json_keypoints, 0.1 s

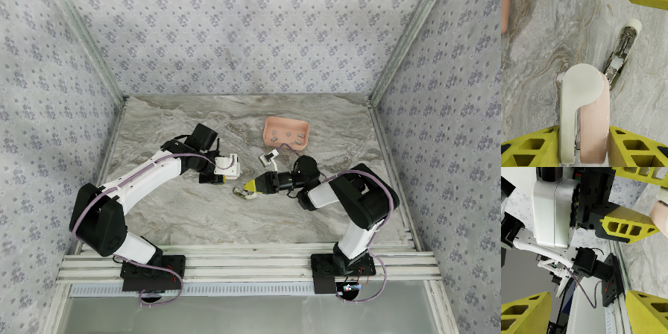R 203 -2 183, -16 99 2, 42 8 -90, 55. L 274 82 142, 22 -42 -88, -97 4 -26, 30. Camera -172 -6 948, 50 0 -86, -1 -100 0
{"right": {"points": [222.8, -120.5, 180.9, 187.8, -5.2, 216.8, 219.0, 1.1, 149.2]}, "left": {"points": [247.6, 133.0, 248.0, 249.6, 83.2, 136.0, 297.7, 81.2, 148.9]}}

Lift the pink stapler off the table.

{"right": {"points": [226.4, -115.6, 182.3, 190.9, -0.6, 218.6, 223.2, 6.2, 151.4]}, "left": {"points": [210.8, 137.4, 273.3, 218.2, 89.8, 160.9, 261.9, 82.5, 176.7]}}
